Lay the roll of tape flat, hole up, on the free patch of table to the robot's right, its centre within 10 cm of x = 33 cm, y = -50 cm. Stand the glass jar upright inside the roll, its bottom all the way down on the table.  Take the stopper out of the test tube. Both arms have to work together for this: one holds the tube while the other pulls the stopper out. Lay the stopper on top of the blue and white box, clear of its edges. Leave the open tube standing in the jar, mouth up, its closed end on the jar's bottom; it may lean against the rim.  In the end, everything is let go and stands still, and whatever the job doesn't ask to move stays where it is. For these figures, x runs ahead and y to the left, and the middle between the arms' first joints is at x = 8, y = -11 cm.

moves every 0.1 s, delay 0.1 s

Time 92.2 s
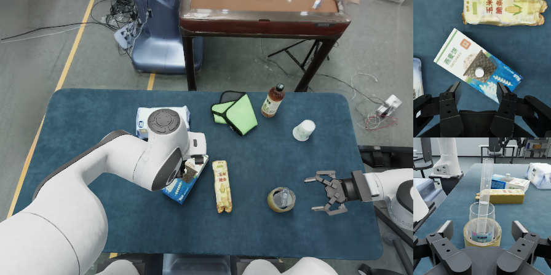C567 R585695278406534491491500600085e621639172 L477685302500600499508499400051e433560211

hold
hold
hold
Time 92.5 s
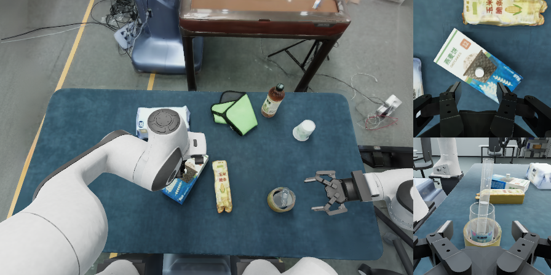C567 R585695278406534491491500600085e621639172 L477685302500600499508499400051e433560211

done
